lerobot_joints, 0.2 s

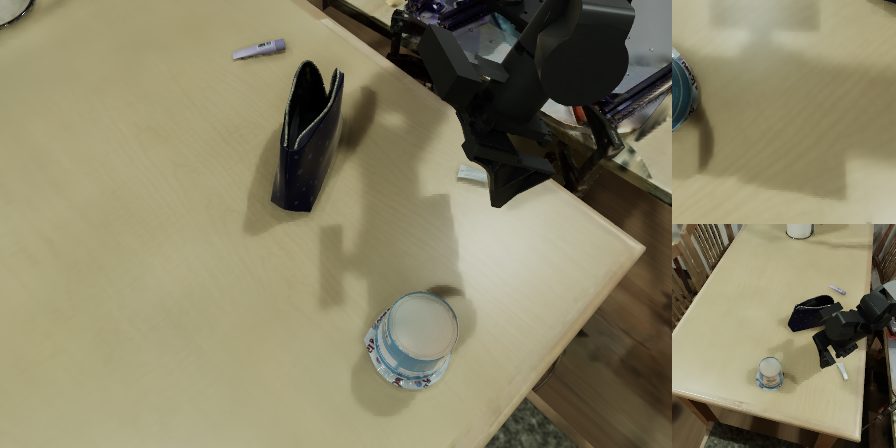R joints 35 105 75 -38 17 68, 341 223 92, 47 -4 -88, -54 -81 -25, 74. Camera 656 320 542, -28 -34 -90, -75 66 -2
{"j1.pos": 34.9, "j2.pos": 104.7, "j3.pos": 75.0, "j4.pos": -38.4, "j5.pos": 17.5, "j6.pos": 68.4, "grip.pos": 100}

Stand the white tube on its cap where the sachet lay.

{"j1.pos": 32.0, "j2.pos": 105.7, "j3.pos": 78.6, "j4.pos": -50.3, "j5.pos": 9.4, "j6.pos": 76.9, "grip.pos": 100}
